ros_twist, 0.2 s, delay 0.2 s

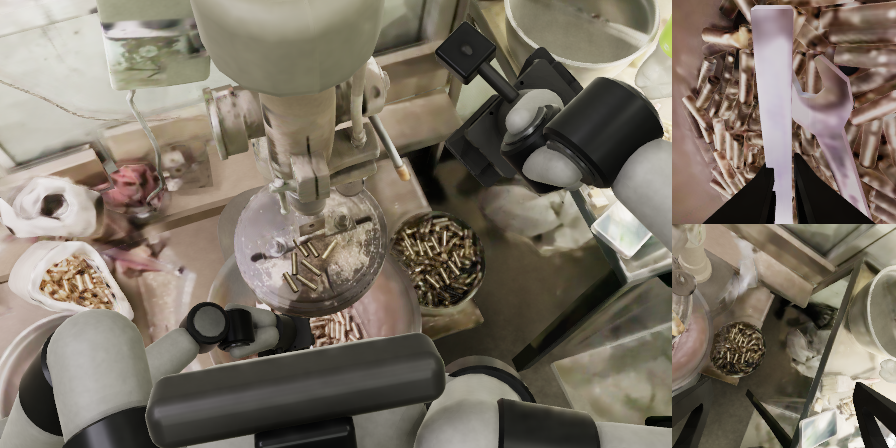R 286 -257 619, 60 -2 -80, 47 -80 37, 89. L 221 -14 89, 4 -43 -90, 2 90 -43, 11. Camera -78 -10 1203, 42 -8 -91, -19 -98 0

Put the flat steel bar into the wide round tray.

right_twist: {linear: {x: 0.000, y: 0.000, z: 0.000}, angular: {x: 0.00, y: 0.00, z: 0.00}}
right_gripper: {position: 0.089}
left_twist: {linear: {x: 0.000, y: 0.002, z: -0.001}, angular: {x: 0.01, y: 0.00, z: 0.00}}
left_gripper: {position: 0.030}
